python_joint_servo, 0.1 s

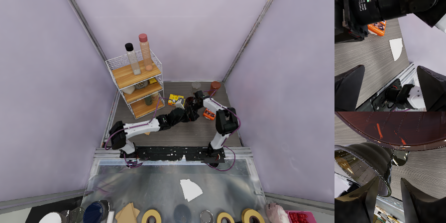R joints 14 102 69 -42 -26 37, 308 -132 69, 11 48 -87, -31 -81 -49, 38. L joints -67 90 69 -1 -16 -58, 211 -140 235, 60 -71 -37, -29 -62 73, 86. Camera -155 16 951, 49 2 -87, 0 -100 -2
right.servo_j([0.236, 1.784, 1.199, -0.736, -0.455, 0.651])
right.gripper.move(0.038)
left.servo_j([-1.167, 1.573, 1.204, -0.016, -0.271, -1.005])
left.gripper.move(0.086)

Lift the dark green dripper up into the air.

right.servo_j([0.240, 1.789, 1.188, -0.676, -0.433, 0.659])
